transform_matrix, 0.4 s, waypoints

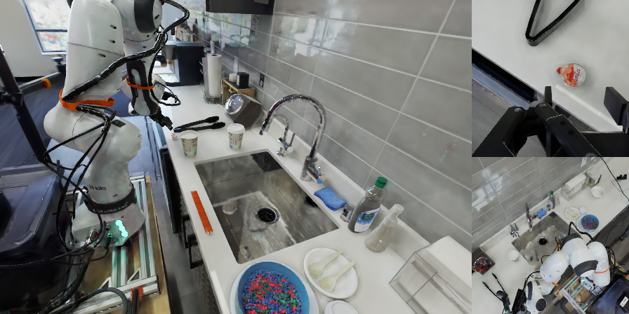R 218 527 91, 43 29 -86, 57 -82 1, 59. Camera 129 -602 657, 33 76 -56, 93 -36 5
matrix: 0.703 0.566 0.431 0.218 0.488 -0.824 0.287 0.527 0.518 0.009 -0.855 0.091; gripper: 0.059

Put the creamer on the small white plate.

matrix: 0.473 0.859 0.197 0.241 0.789 -0.512 0.339 0.527 0.392 -0.005 -0.920 0.068; gripper: 0.058
